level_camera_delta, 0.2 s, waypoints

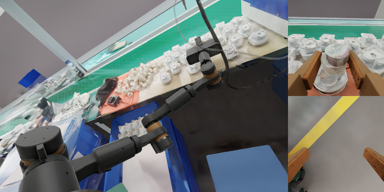R 348 904 -315, 20 97 15, 71 -4 -71, 72. L 88 430 710, 11 19 97, 99 -2 -11, 31. Base. Head 53 59. Camera 511, -36 61 70, 86 51 0

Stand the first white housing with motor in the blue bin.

R500500500500500500500 L501502500499500501489 B500500500 E499499
